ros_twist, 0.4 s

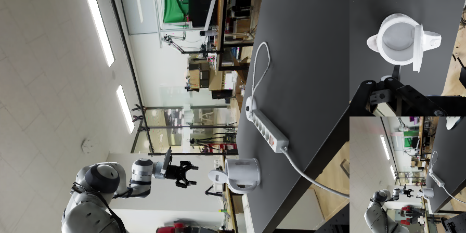R 508 343 304, -13 1 -99, -99 -6 13, 84. Camera -25 -579 300, 73 68 11, 7 9 -99

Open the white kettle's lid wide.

twist: {linear: {x: -0.001, y: -0.002, z: 0.000}, angular: {x: 0.01, y: 0.00, z: 0.00}}
gripper: {position: 0.085}
